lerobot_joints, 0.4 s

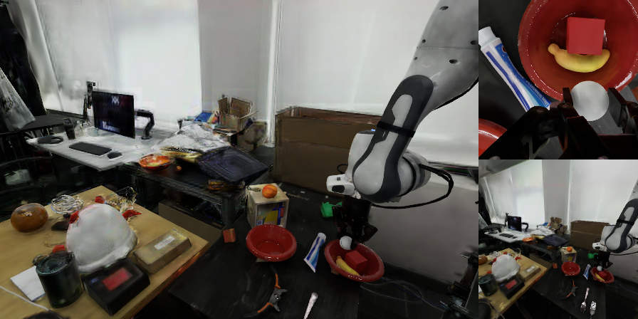R joints -4 37 -2 -137 9 175 -90, 460 -57 131, 0 0 -100, -96 27 0, 39. Camera 252 576 620, 70 -61 -37, -66 -75 1
{"j1.pos": -4.0, "j2.pos": 37.5, "j3.pos": -1.7, "j4.pos": -137.0, "j5.pos": 8.8, "j6.pos": 175.0, "j7.pos": -89.7, "grip.pos": 45}

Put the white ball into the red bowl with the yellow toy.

{"j1.pos": -4.6, "j2.pos": 42.8, "j3.pos": -1.0, "j4.pos": -134.0, "j5.pos": 8.9, "j6.pos": 177.3, "j7.pos": -89.9, "grip.pos": 45}
